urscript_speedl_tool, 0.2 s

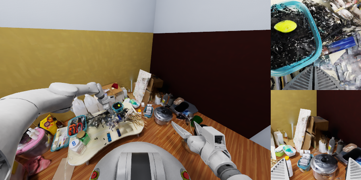R 287 436 299, 1 34 94, 100 -1 -1, 119. L -240 677 587, 23 97 9, 30 2 -95, 0. Base. Camera 706, 0 55 84, 100 0 0

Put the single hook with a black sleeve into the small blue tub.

speedl(in_tool([0.000, 0.000, 0.000, 0.00, 0.00, 0.00]), a=5) # right
rq_move(2) # right
speedl(in_tool([-0.001, -0.005, -0.002, 0.01, 0.00, -0.01]), a=5) # left
rq_move(255) # left
set_base([0.000, 0.000, 0.00])
